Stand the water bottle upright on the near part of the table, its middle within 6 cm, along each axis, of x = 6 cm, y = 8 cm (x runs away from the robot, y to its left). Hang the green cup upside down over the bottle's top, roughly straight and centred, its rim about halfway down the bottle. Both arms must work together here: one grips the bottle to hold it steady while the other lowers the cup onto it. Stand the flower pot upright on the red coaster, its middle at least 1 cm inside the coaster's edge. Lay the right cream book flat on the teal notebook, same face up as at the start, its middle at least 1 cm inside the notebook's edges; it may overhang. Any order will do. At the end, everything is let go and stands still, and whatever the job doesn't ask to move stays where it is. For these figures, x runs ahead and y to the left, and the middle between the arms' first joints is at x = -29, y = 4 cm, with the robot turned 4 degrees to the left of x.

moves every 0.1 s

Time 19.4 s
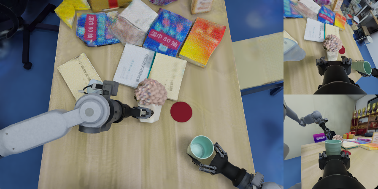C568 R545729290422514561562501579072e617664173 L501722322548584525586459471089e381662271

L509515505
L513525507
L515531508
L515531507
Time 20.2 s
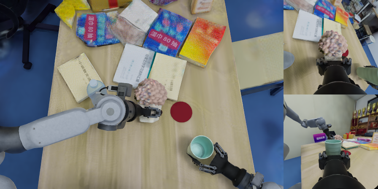C568 R545729290422514561562501579072e617664173 L510738327548584525586459471089e390668277

L501503501
hold
hold
L501500500501500500461
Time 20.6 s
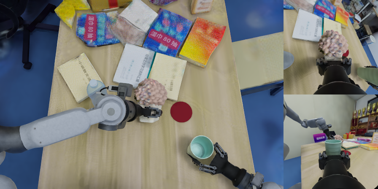C568 R545729290422514561562501579072e617664173 L510739327548584525587459471084e391668277

L501500500501500500461
L501500499500501500471
L500500499500500500477
L500500500500500500477
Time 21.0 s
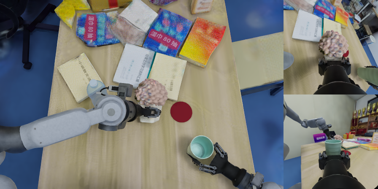C568 R545729290422514561562501579072e617664173 L510739327548584525587459471073e391668277

L500500500500500500477
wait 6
L500495499502501499490
L500490499504501499490
L502485499507501499490
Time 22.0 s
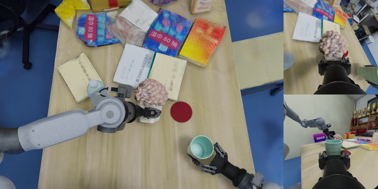C568 R545729290422514561562501579072e617664173 L510737327549583527586459469073e390667276

L504483500510501500490
L510486499514502499490
L516491498516504499490
L522497496517505499490
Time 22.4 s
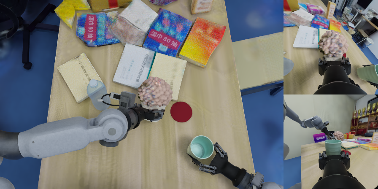C568 R545729290422514561562501579072e617664173 L514732328551576541585466459073e389669275

L527498498519504498490
L528500496518504498490
L528501495518505499490
L528500498519505499490
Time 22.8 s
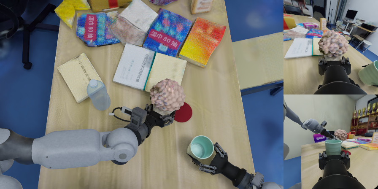C568 R545729290422514561562501579072e617664173 L525729329556559558581477446073e395675276

L527502498519504499490e518524496
L526503499519504499490e519526494
L525504499519503499490
L524503501519503499490
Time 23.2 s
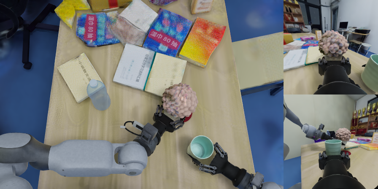C568 R545729290422514561562501579072e617664173 L537728329561536570577495436073e403684275

L524503500518504499490
L519504501515503500490
L515504501512502500490e515514496
L507502501506501500490e507510495
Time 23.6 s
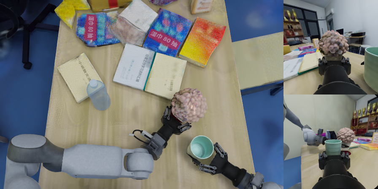C568 R545729290422514561562501579072e617664173 L545728329565521573574508433073e410689275

L501502501
L500497503
L500498502
L500498501
L500499501
hold
L500504501
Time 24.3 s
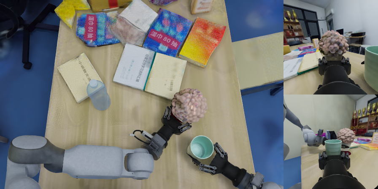C568 R545729290422514561562501579072e617664173 L545729329565520573574508433073e410690274

L499508500
L499514499
L500518498
L500516498
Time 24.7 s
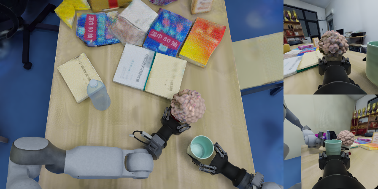C568 R545729290422514561562501579072e617664173 L545734330565520574574508433073e411691273

L500513498
L500509498e501507493
L500507498e501506493
L499504500
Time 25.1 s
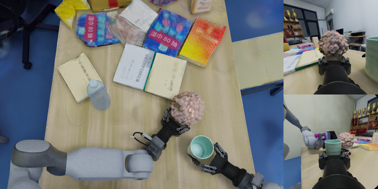C568 R545729290422514561562501579072e617664173 L545736329565520573574508433073e411693271

L499503501
L499503500
L499502500
L499502500
L499502500
L499502500
L499502500
L499502500
L499502500
L499502500
L499502500
L499502500
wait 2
L499501500500499500517
L499501500500499500517
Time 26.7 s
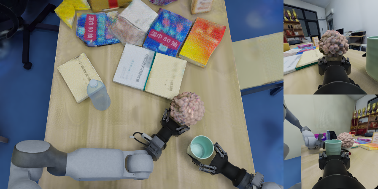C568 R545729290422514561562501579072e617664173 L544737329564520574574508433080e411693271

L500500500500500500514
L502497499
L502497499
L501497499
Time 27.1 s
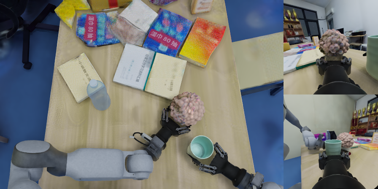C568 R545729290422514561562501579072e617664173 L544737329564521574574508433089e411693271

L501498500
hold
hold
L494498493
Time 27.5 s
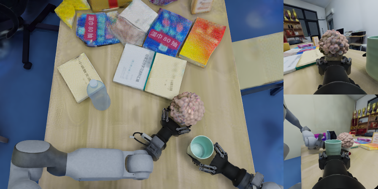C568 R545729290422514561562501579072e617664173 L544737329564520574574508433089e411693271

L488496485
L481495477
L478495471
L469495475e469498477
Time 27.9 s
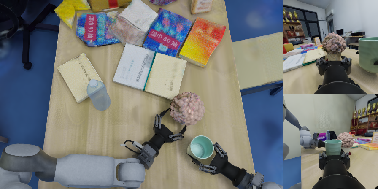C568 R545729290422514561562501579072e617664173 L536734321565520574574509433089e402691267

L463496480499499499500e464495473
L450498494498497499500
L444497502498496500500
L438498504498496500500e456477467
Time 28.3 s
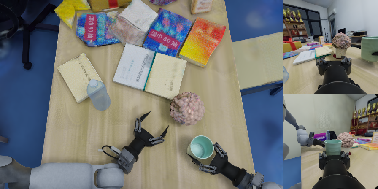C568 R545729290422514561562501579072e617664173 L515734319562521576576507436089e386684257

L438498500498496499500e458477461
L436500494498494500500
L437498488498493500500
L438498483497493499500
